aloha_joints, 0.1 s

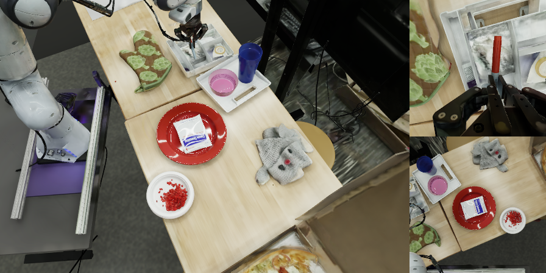R joints 34 12 -2 -114 -1 125 112, 507 305 96, -1 -1 -100, 99 16 -1, 11. Camera 504 -529 915, 3 45 -89, 100 -7 -1
[0.589, 0.214, -0.043, -1.988, -0.017, 2.189, 1.959, 0.13]

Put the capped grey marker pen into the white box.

[0.589, 0.270, -0.035, -1.981, -0.011, 2.256, 1.929, 0.00]
